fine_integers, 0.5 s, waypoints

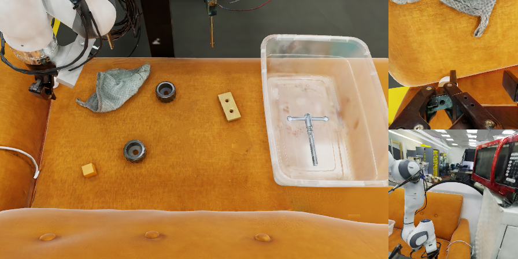R 326 -272 75, -11 -22 -97, 97 -23 -6, 61. Camera 772 103 674, -46 0 -89, 1 100 0
32580,-27245,7464,23645,18831,-3431,6080

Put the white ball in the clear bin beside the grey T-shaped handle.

28653,-31051,8055,22429,22915,-4147,6092
